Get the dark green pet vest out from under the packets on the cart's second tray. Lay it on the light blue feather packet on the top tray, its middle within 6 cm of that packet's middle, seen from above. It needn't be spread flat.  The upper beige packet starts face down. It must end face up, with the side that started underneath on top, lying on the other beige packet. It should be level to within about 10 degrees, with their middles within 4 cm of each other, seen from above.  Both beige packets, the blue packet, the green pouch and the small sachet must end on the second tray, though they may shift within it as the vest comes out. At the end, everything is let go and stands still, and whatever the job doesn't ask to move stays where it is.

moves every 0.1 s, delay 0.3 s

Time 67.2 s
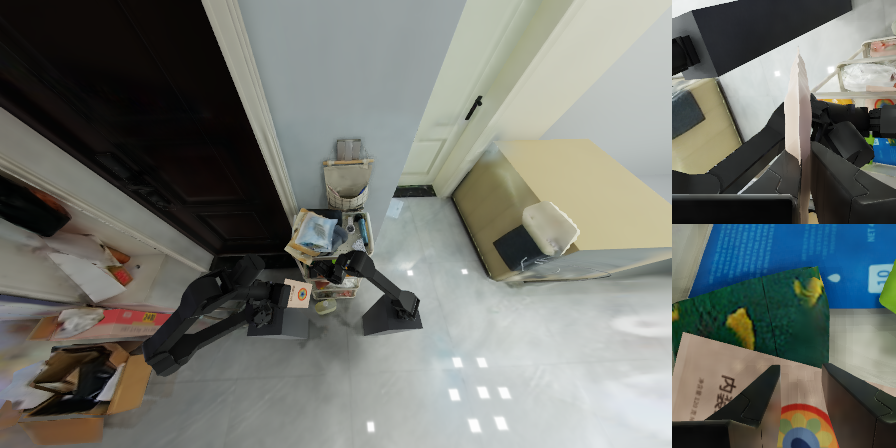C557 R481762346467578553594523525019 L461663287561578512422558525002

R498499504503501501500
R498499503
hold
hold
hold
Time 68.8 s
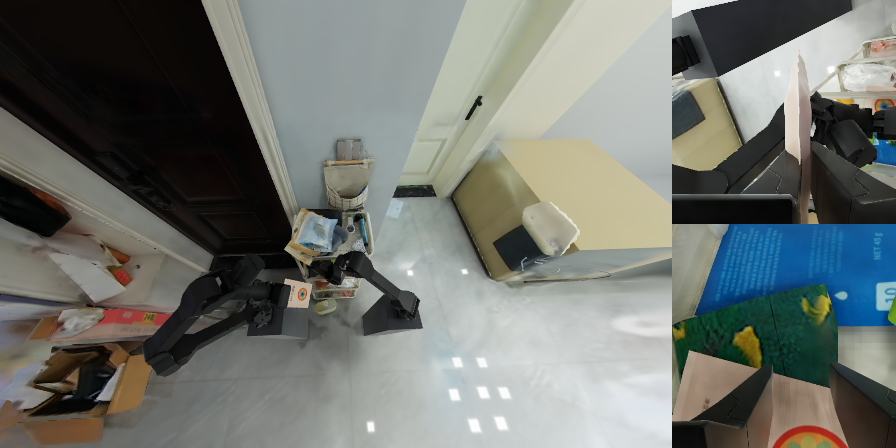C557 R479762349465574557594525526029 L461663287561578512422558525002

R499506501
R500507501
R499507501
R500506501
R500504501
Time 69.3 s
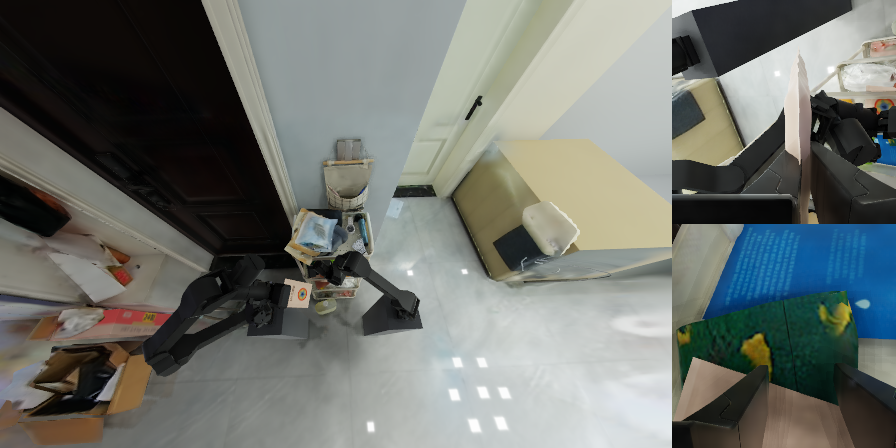C557 R477765350461571558592526530031 L461663287561578512422558525002

R501502500
R501501504501501500500
R502501508503502500500
R502500511504502500500
R502500510505502500500
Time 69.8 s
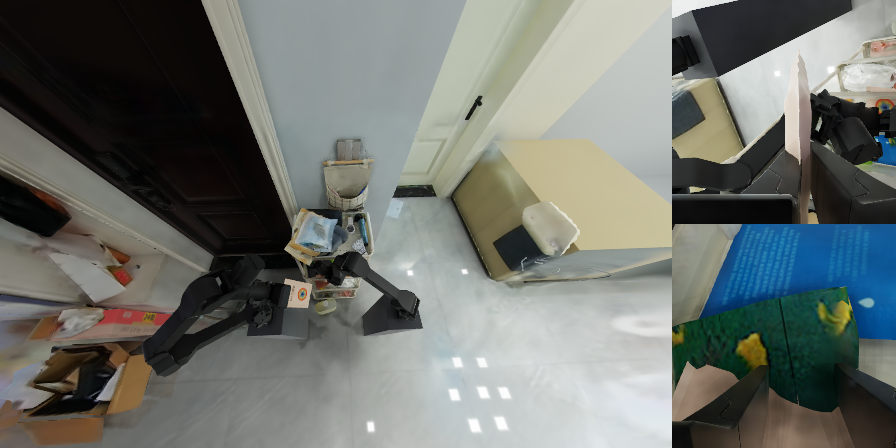C557 R476766351460570559592527530031 L461663287561578512422558525002

R501499511505502501500
R502500510505503501500
R502495505503501500500
R500491499
R499489496
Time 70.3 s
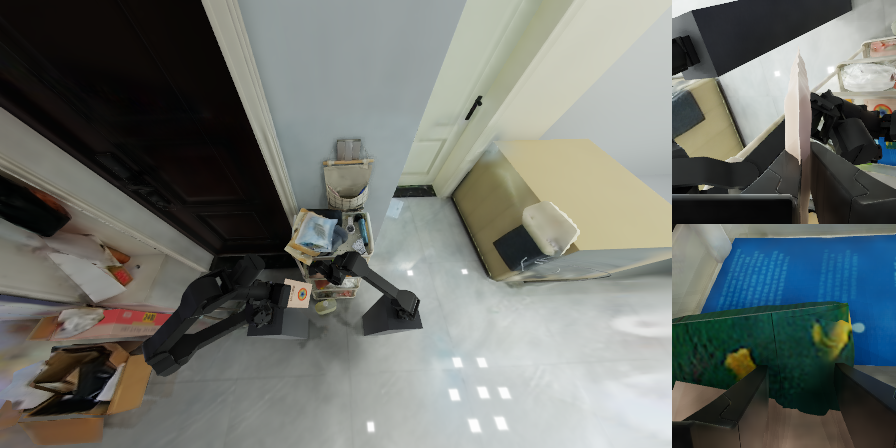C557 R477767356462566565592525529031 L461663287561578512422558525002

R499489496500499500500
R500494495499498500500
R499497495499497499500
R499499495498497499500
R498499495
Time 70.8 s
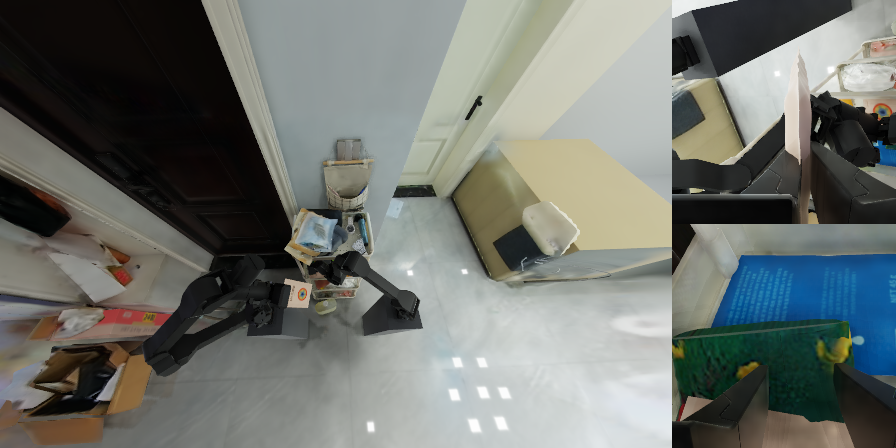C557 R477763355462565566592524530031 L461663287561578512422557525002

R500499496499498499500
R499498496
R499499497499498500500
R499499498499498500500
R498498496
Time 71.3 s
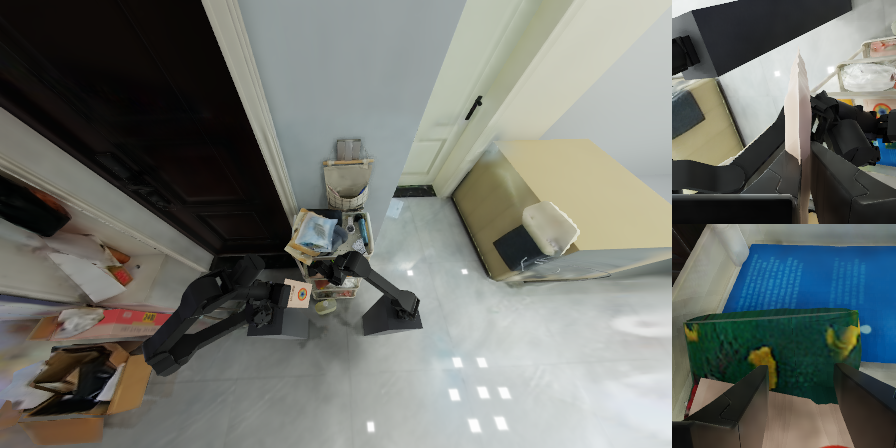C557 R476762353460567563591524533031 L461663287561578512422557525002

R499499496498498499500
R499499496
R498499496499498499500
R499499496499498499500
R499499496499498499500
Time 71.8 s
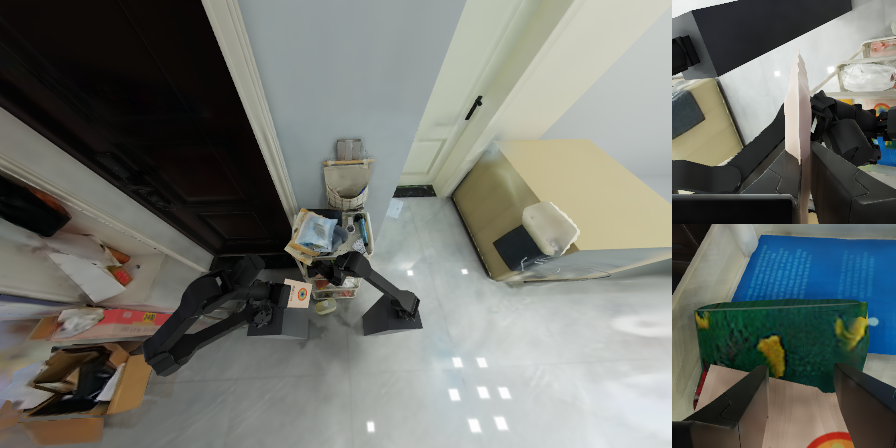C557 R476762351459568560591523535031 L461663287561578512422557525002

R499499497
hold
hold
hold
hold
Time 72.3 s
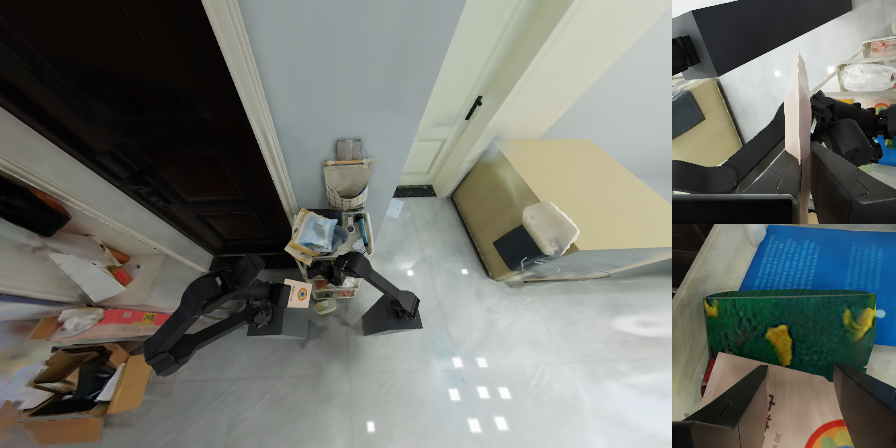C557 R475762349458570558590523538031 L461663287561578512422558525002

R502503497496499499508
R505507492492497497508
R503507494494498498500
R501507497496499499500
R500507499
R499506499498499499500
R499504499
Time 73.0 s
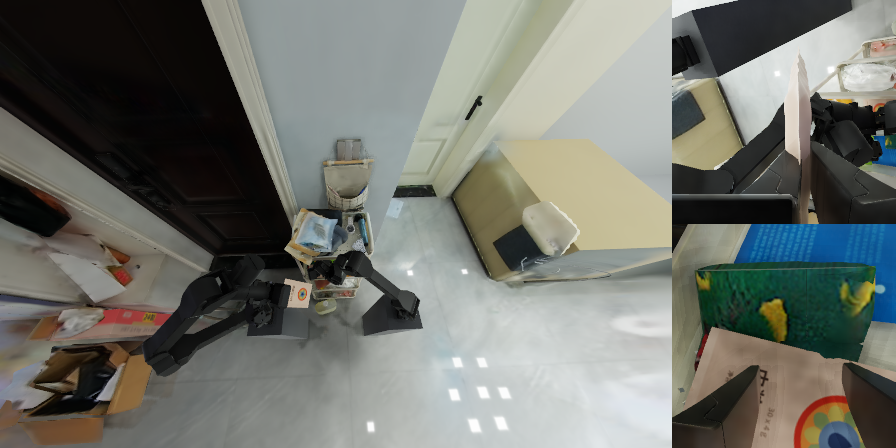C557 R477764347459575552590523538039 L461663287561578512422558525002

hold
R501501497497502499500
R502501494494502498500
R503500492492502498500
R502499491492502498500
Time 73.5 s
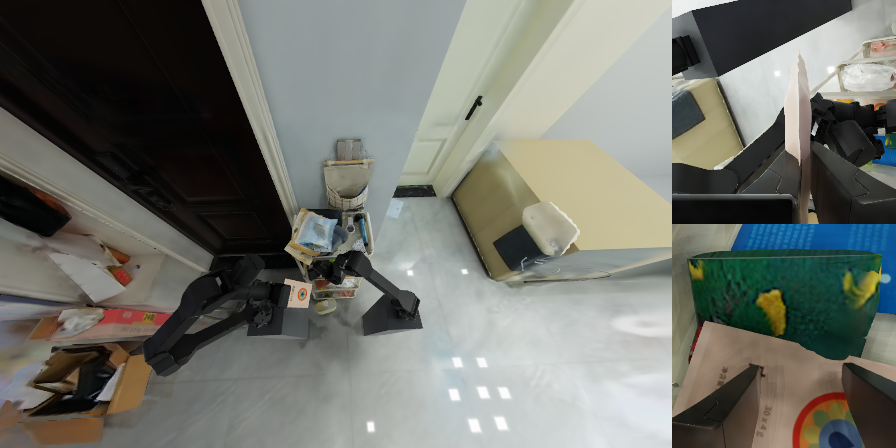C557 R477766347460577550590522538038 L461663287561578512422558525002

R501499491492503498500
R501499492492503498500
R501495498500502500500
R500489505508503503500
R501493511510504502500
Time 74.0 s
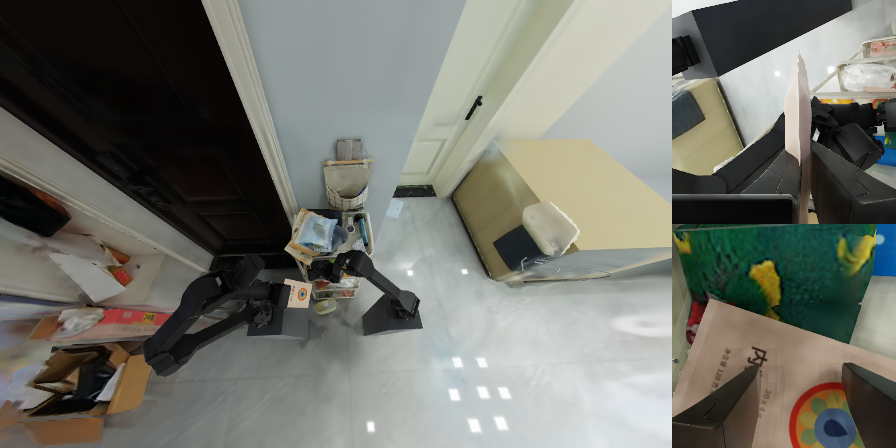C557 R478766343465584541592523531038 L461663287561578512422558525002

R501500513508504499500
R499502514507504498500
R500503514507504499500
R500502515507504499500
R501503514507504499500
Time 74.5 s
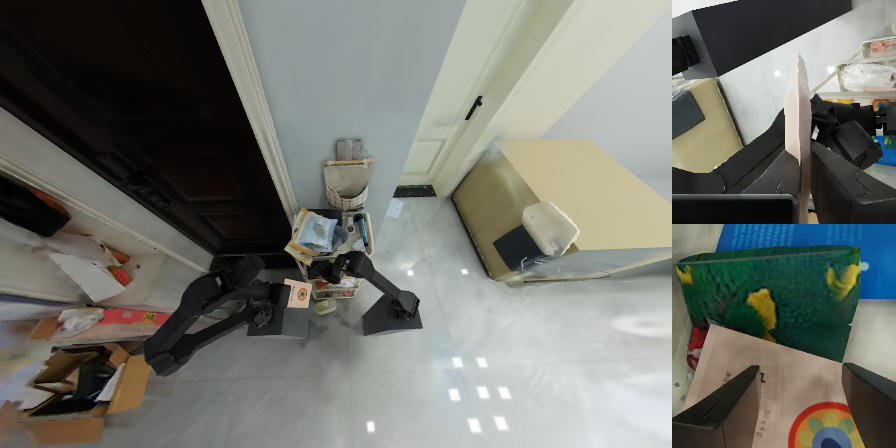C557 R478764346467579551594521528038 L461663287561578512422558525002

R500504510504503499500
R501507504
R500507502
R500508502
R499507501499499500500
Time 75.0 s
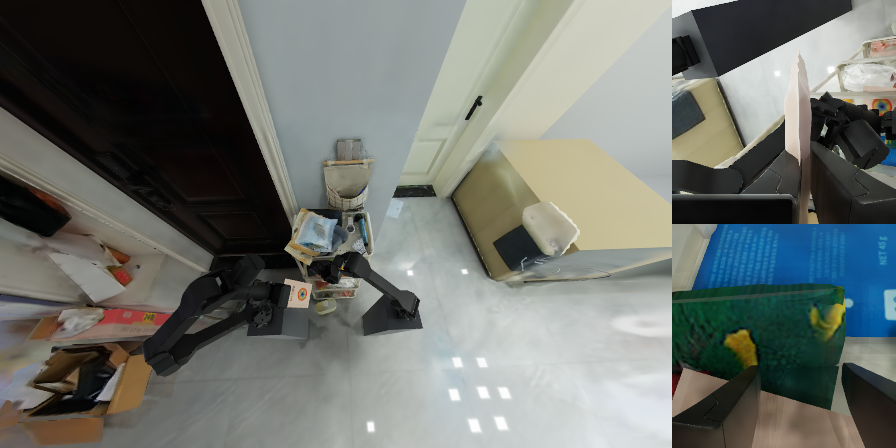C557 R478766352471575560595516525038 L461663287561578512422558525002

R500508501
R499505500
R500503499
R500501502502499500500
R500501505505498501500
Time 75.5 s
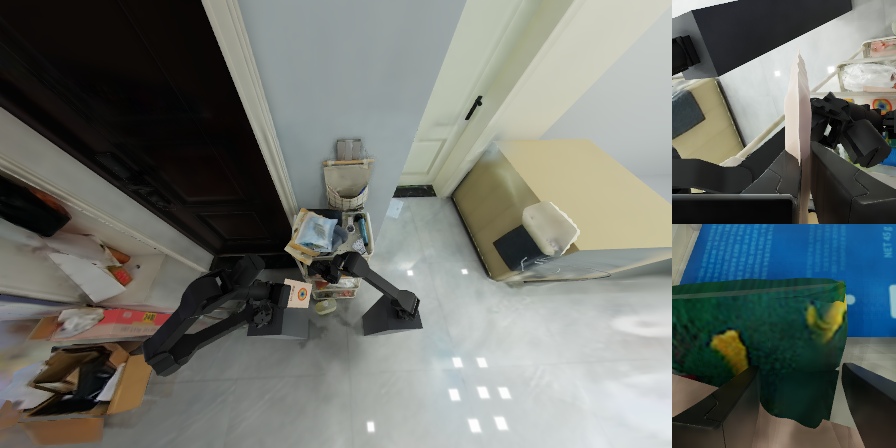C557 R478769353471575560595517525038 L461663287562578512422558525002

R500502505506497501500
R500501506506497502500
R502495501502499500500
R504491495499501499500
R502491494
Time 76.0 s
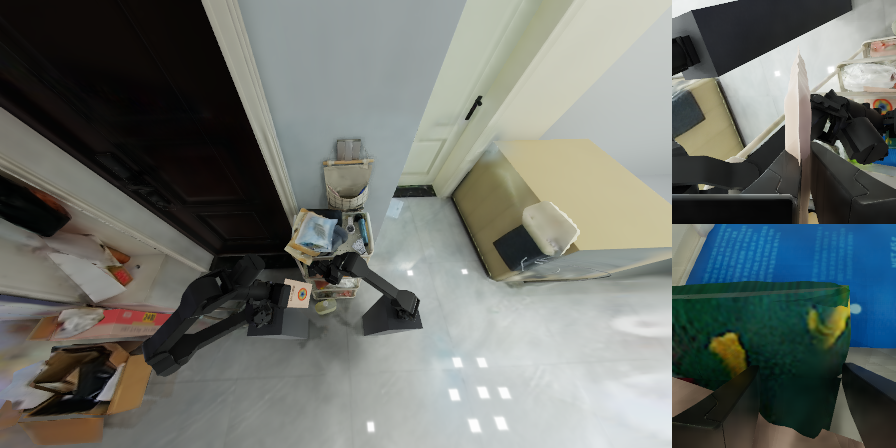C557 R478769354468571563594517529038 L461663287561578512422558525002

R502492494499502501500
R502492494498502501500
R503492494497502501500
R502492494497502501500
R501494496
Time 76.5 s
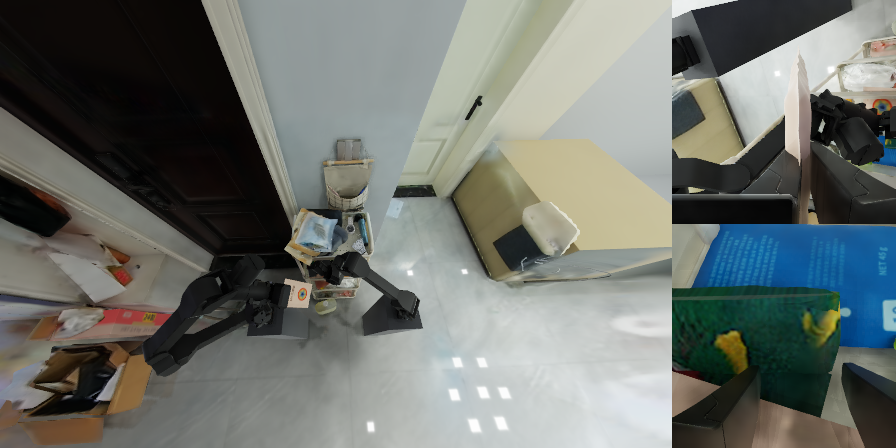C557 R479766353469571563594516529038 L461663287561578512422558525002

R501498499
hold
hold
hold
hold
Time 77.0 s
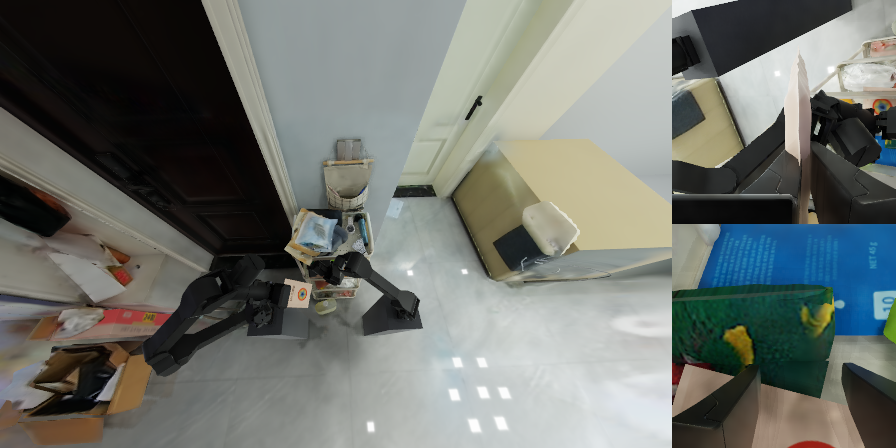C557 R480763351469573561595518526038 L461663287561578512422558525002

R496500496499495500482
R494500491498490501482
R493500490497487501494
R493500490497487501506
R495503494497491500500
R498506497497496499500
R498507498497498499500
R499507498497498499500
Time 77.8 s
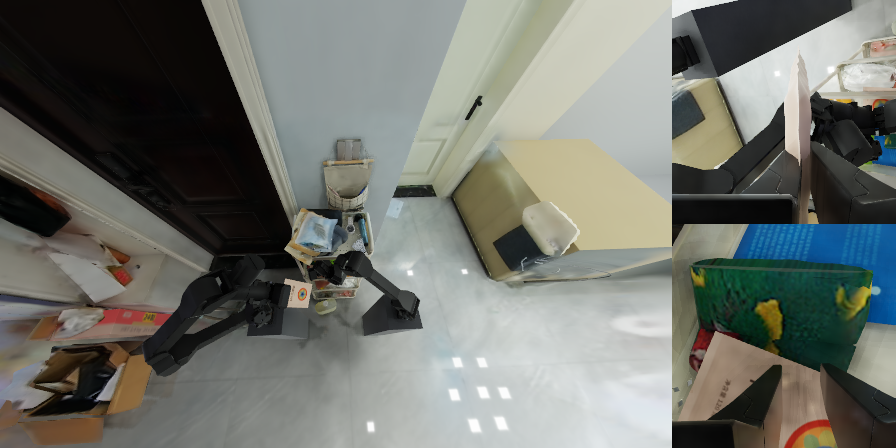C557 R477764347459575552589521540018 L461663287561578512422558525002

R500504499
hold
R504500501
R508501501
R510500501501501500500
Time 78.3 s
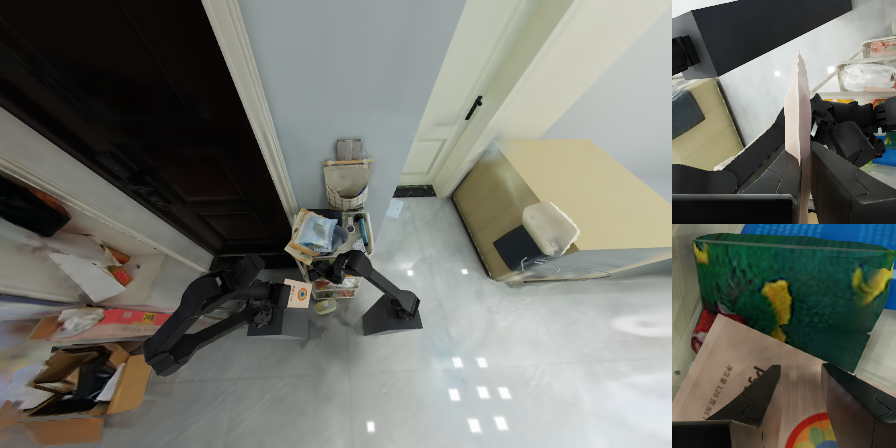C557 R476766346458578547588522543019 L461663287561578512422558525002

R510500501
R510500501501502501500
R510500501
R504499499498501500500
R500500497496499498500
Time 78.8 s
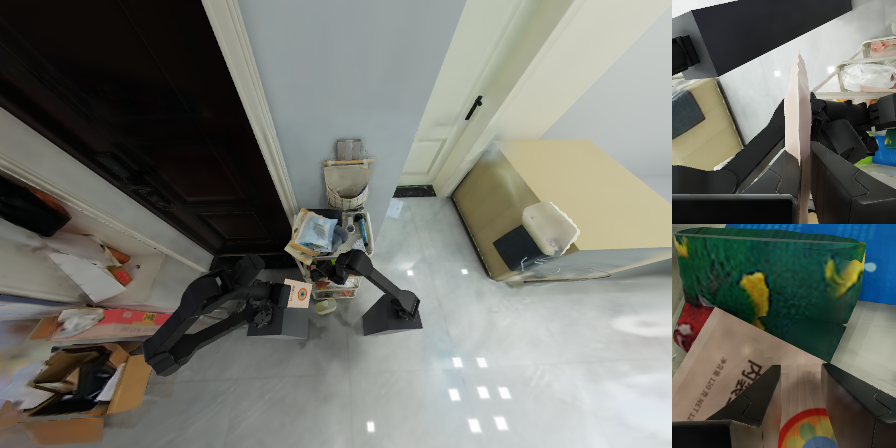C557 R480766346458577548588521542019 L461663287561578512422558525002

R496500494495499498500
R495500493495499498500
R495499495495499498500
R496500495495498497500
R497494500501504501500
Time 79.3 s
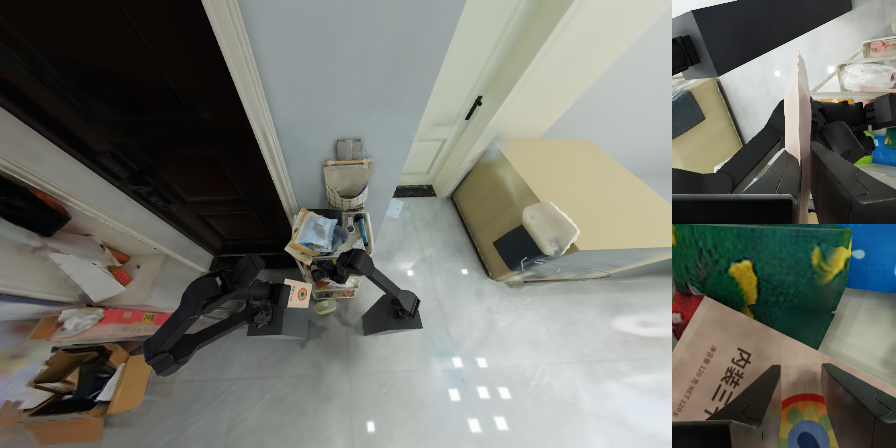C557 R482767345460580544589521541019 L461663287562578512422558525002

R499488505508510504500
R501491508508509504500
R500495508505505502500
R500498507504503501500
R500499505504502501500
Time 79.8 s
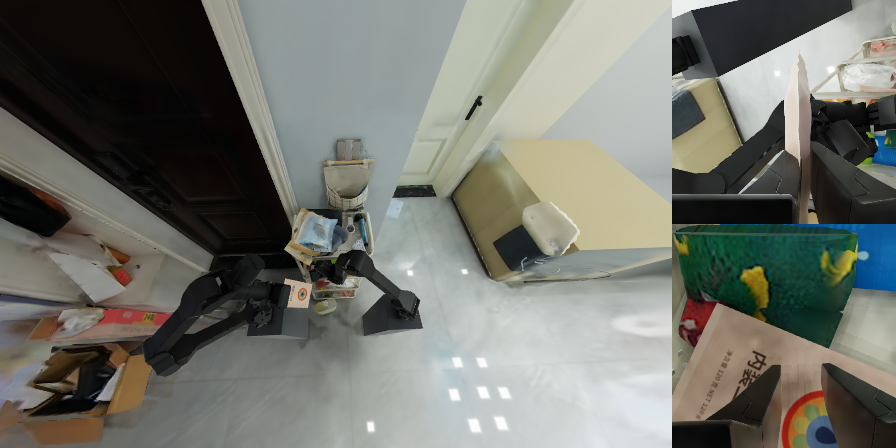C557 R480764344462579548591521536019 L461663287561578512422558525002

R499499505503502501500
R500499505502502501500
R499499504
R499499504502501501500
R499499504503501501500
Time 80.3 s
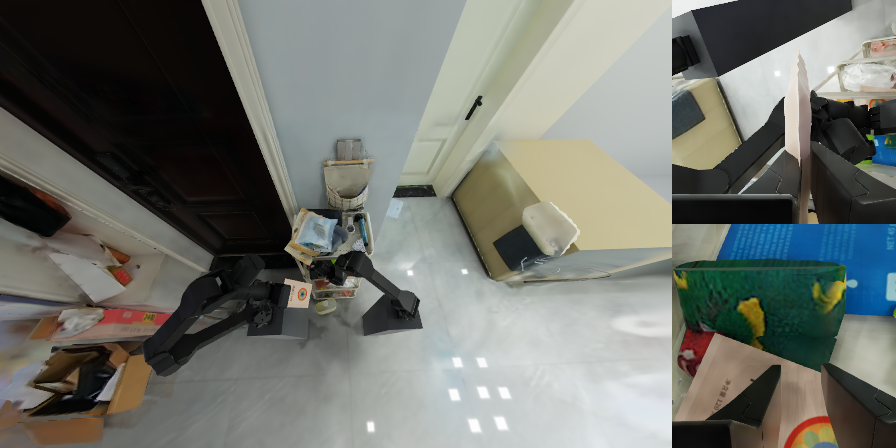C557 R480763347463575555592521533019 L461663287561578512422558525002

R500499504503502501500
R500499504503502501500
R500499504503502501500
R500499505503502501500
R499499505
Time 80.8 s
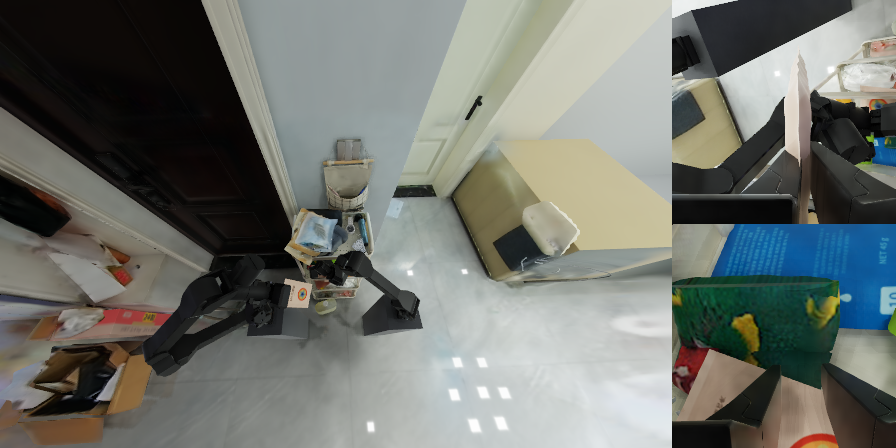C557 R480763349463572558592521532019 L461663287561578512422558525002

R499499505502501501500
R500499504
R500499502
R500500500
hold
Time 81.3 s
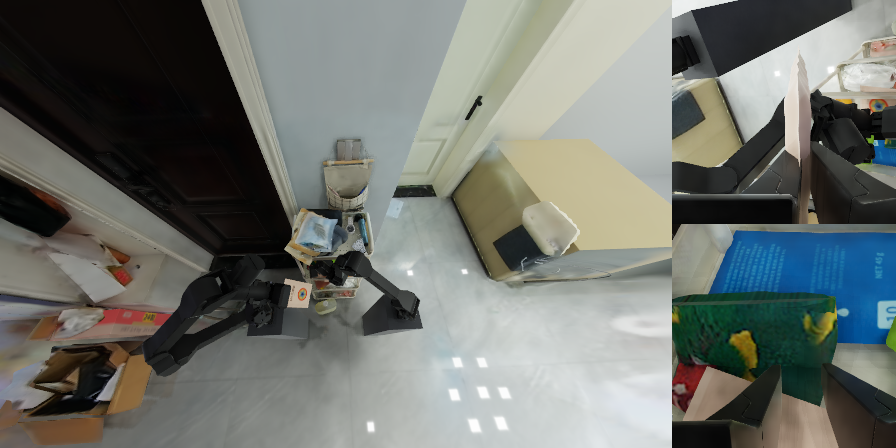C557 R480762351463570562593522531019 L461663287561578512422558525002

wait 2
R500501503502501500513
R503504505503501499513
R503504505503500498505
R502504503
R501504503502500499500
